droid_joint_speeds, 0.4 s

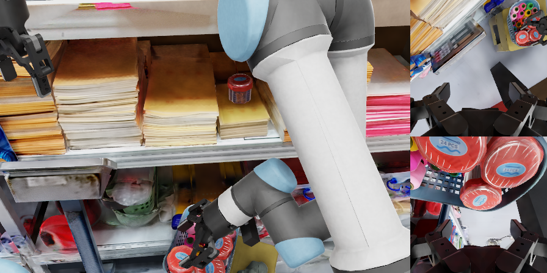R joints -161 -39 149 -218 -51 118, 242 76 -77, 3 67 -74, -100 5 0, 85. L joints -204 -116 115 -89 -90 18, 333 312 315, -1 1 -100, -66 -75 0, 85. Camera -204 88 625, 75 -11 -65, -14 -99 0

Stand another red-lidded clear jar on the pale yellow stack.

[0.00, 0.08, -0.03, -0.06, 0.00, 0.00, 0.00, 0.00, 0.00, 0.00, 0.00, 0.00, 0.00, 0.00]
